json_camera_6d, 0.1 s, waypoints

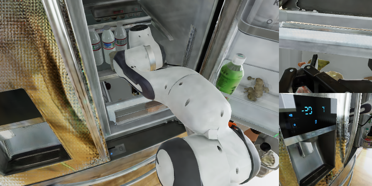R 35 0 890, 11 69 72, -91 37 -21, 88. Camera 817, 1 -67 -74
{"arm": {"position": [0.035, 0.000, 0.890], "rotation": [0.410, 0.626, -0.663, -0.905, 0.370, -0.210], "gripper": 0.088}}

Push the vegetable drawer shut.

{"arm": {"position": [0.041, 0.017, 0.870], "rotation": [0.403, 0.626, -0.667, -0.910, 0.352, -0.219], "gripper": 0.087}}
